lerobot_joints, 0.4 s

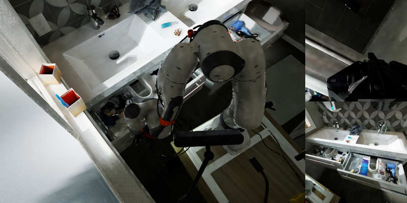R joints 41 25 21 -139 -24 158 43, 192 424 -133, -3 -3 -100, -64 77 -1, 0. Camera -138 545 972, 39 -23 -89, -50 -87 1
{"j1.pos": 40.7, "j2.pos": 25.5, "j3.pos": 20.7, "j4.pos": -138.6, "j5.pos": -23.6, "j6.pos": 158.0, "j7.pos": 42.9, "grip.pos": 0}

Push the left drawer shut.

{"j1.pos": 43.2, "j2.pos": 29.9, "j3.pos": 12.1, "j4.pos": -131.2, "j5.pos": -29.2, "j6.pos": 161.6, "j7.pos": 47.6, "grip.pos": 0}
